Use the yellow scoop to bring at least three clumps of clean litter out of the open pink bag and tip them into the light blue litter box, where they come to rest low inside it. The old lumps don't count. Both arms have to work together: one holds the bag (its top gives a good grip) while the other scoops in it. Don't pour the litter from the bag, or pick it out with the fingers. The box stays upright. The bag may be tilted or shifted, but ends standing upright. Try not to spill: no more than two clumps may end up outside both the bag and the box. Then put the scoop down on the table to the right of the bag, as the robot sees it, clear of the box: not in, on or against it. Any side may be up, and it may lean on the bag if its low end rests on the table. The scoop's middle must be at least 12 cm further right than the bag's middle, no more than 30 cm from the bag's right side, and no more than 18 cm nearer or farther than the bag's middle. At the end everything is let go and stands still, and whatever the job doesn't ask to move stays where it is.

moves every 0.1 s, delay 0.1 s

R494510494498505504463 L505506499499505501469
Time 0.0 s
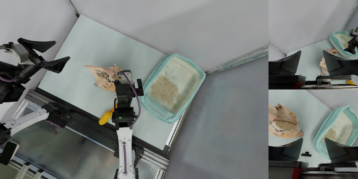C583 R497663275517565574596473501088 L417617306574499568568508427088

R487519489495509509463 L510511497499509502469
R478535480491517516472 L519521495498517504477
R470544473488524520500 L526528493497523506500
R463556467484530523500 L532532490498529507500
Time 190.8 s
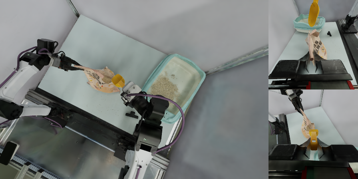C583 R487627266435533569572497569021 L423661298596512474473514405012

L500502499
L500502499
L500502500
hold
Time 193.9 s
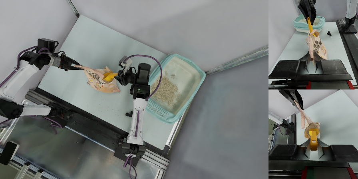C583 R470663289418537544557538573021 L424661298596512474472514405012

R495502504477521499490
R496501505478521499490
R496500505478521499490
R499506504477520501490
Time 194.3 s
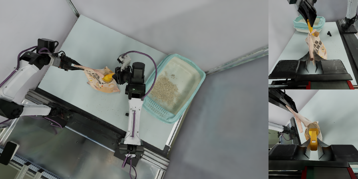C583 R468663290427547550568549554021 L424661298596512474472514405012

R502515503476519503490
R504520502475519505490
R505519502476519505490
R503515502478517504490
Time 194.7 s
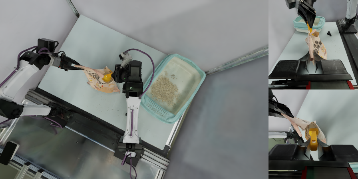C583 R467667291435557550574560529021 L424661298596512474472514405012

R501511502480514504490
R498509502484509500490
R495509500486504498490
R494509497490502495490
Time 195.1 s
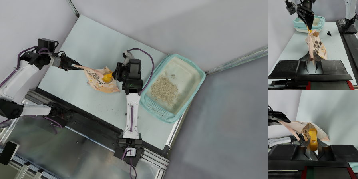C583 R468669293438562549575564514021 L423661298596512474472514405012

R493508493493501494490
R494507490495502493490
R495503492498502493490
R497501494500502493490
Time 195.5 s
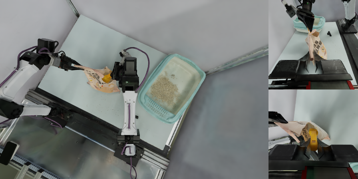C583 R465671293442567545578561510021 L423661298596512474472514405012

R498499494500502494490
R501499494500502495490
R502499494500502496490
R503500495500502497490
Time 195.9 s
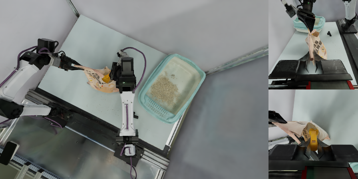C583 R463671292444569546580559510021 L423661298596512474472514405012

R504500495500502497490
R504500495499502497490
R504500495499502497490
R503500496499502497490
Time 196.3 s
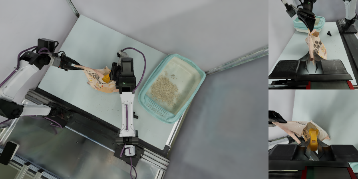C583 R463671292444569546581558511021 L423661298596512474472514405012

R503500496
R502500497
R502501498
R502501498
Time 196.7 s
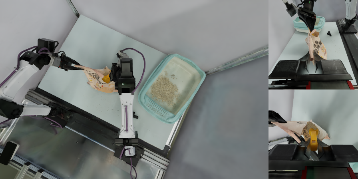C583 R463671291446570547582557509021 L423661298596512474472514405012

R501501499
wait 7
R498501498500501500490
R497501497501502499490
R494501496502504498490
R491500497503506497490
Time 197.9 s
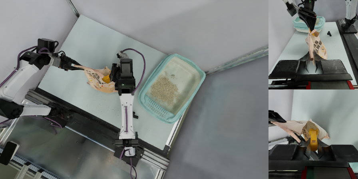C583 R463671290447571547582556508021 L423661298596512474472514405012

R489500500505508498490
R489502500505509499490
R491503501505509500490
R492503502505509501490
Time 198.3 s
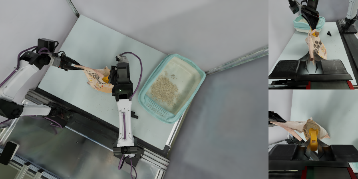C583 R462670287454570554585553504021 L423661298596512474472514405012

R492504504504509501490
R492504505505509501490
R492503506505509501490
R493503506505509501490
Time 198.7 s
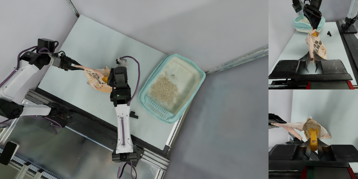C583 R461670286458569559585553498021 L423661298596512474472514405012

R494504507505509501490
R496504508505509502490
R497505509505508502490
R498505510505508503490
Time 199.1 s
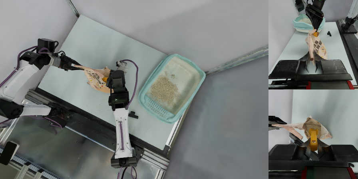C583 R461670284462568563584554493021 L423661298596512474472514405012

R499505510505508503490
R500505509505508503490
R501505507504508503490
R501505505504508503490
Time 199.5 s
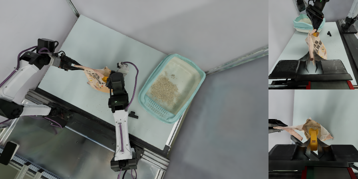C583 R461670285464565567583555490021 L423661298596512474472514405012

R501506505503507503490
R501506506503506503490
R499506507502504501490
R497505508
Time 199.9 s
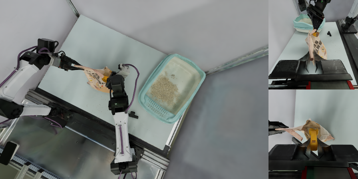C583 R461670285466563570581557488021 L423661298596512474472514405012

R496505508501501499490
R496504508
R497504509
R497504509
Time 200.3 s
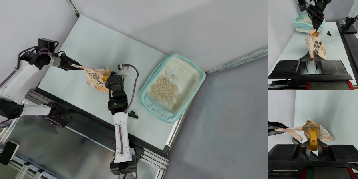C583 R461670285467563571581557487021 L423661298596512474472514405012

R497504509
R497504509
R497504509
R498503508
R499502508
R500501506
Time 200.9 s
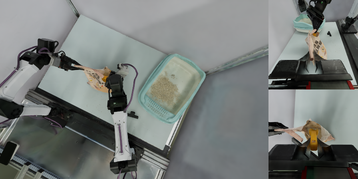C583 R460671286467563570581557487021 L423661298596512474472514405012

R501501506
R501501506
R501501505
R501501504 L500501498
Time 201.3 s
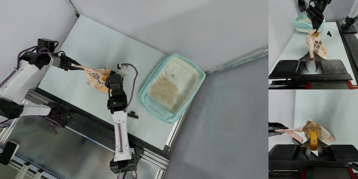C583 R460671287467563571581557487022 L423661298596512474473514405012

R501501503 L500501498
R501501502 L500501498
L500501498
R501501499 L501500498
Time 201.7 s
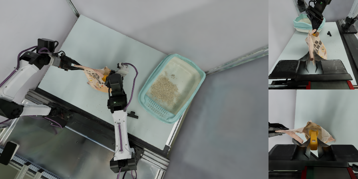C583 R459671288467562571581557488022 L423661298596512474473514405012

R501501499 L501500498
R502501498 L501501498
R502501498 L501500498
R501501498 L501500498
R501501498 L501501498
R501501498 L501501498
R501500496502500499490 L500500495501500500490
R500499493504500498490 L499499491503500500490
R498497488507500498490 L497498484506500499490
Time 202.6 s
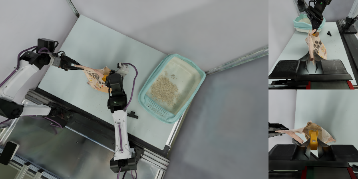C583 R459671288467561572581558488021 L423661298596512474473513405012

R497495483510500497490 L495497477509500498490
R496493478512500496490 L493496471512500497490
R495493475514501495490 L493497469513501497490
R495494473514501495490 L494499469513501497490
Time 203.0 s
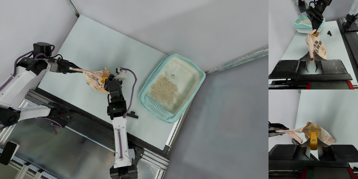C583 R458670283467554577582558494021 L421660293596511476474523406012

R495495472514502495490 L494501468513501497490
R495497472513502495490 L494502468514500497490
R495498471513502495490 L494504468514500498490
R496499472513502495490 L494506469514500498490
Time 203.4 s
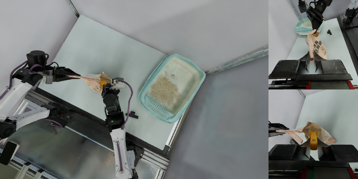C583 R456668274470543585584555502021 L419658283597511477475537411012

R496501472513501495490 L495507470513500498490
R496503473513501495490 L495509470513500498490
R496505473513501495490 L495511470513500498490
R496506473513501495490 L495512471513500498490
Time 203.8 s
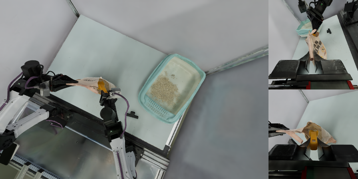C583 R453668265472530591586550511021 L416658272597510478476552418012

R497507473513502495490 L495514471513499498490
R497509475512502495490 L495515473513499498490
R498509476511502495490 L495514474512499498490
R499509480509502495490 L497513480510499499490
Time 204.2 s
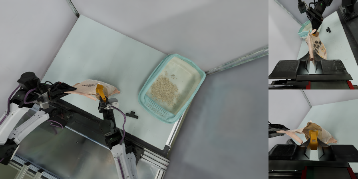C583 R451669257473518594587546516021 L414660263597509480478564426012

R500509484507501495490 L497513484508499500490
R501507490504501496490 L499511491504499500490
R502506494502501497490 L500509496
R503505497 L500508498
